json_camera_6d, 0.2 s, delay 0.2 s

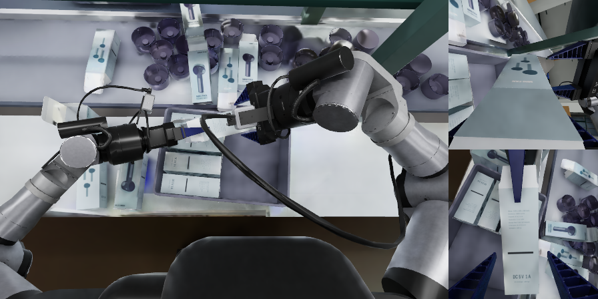R 41 -76 648, -59 10 80, -24 -97 -5, 77. L -58 -50 672, 89 -25 37, 38 -4 -93, 69. Camera 884, 3 -25 -97
{"right": {"position": [0.041, -0.076, 0.648], "rotation": [-0.774, 0.222, -0.593, -0.237, -0.970, -0.055], "gripper": 0.077}, "left": {"position": [-0.058, -0.050, 0.672], "rotation": [-0.243, -0.968, -0.056, 0.377, -0.041, -0.925], "gripper": 0.069}}

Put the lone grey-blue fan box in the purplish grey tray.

{"right": {"position": [0.023, -0.071, 0.672], "rotation": [-0.773, 0.220, -0.594, -0.236, -0.970, -0.052], "gripper": 0.066}, "left": {"position": [-0.058, -0.050, 0.672], "rotation": [-0.243, -0.968, -0.055, 0.377, -0.043, -0.925], "gripper": 0.066}}
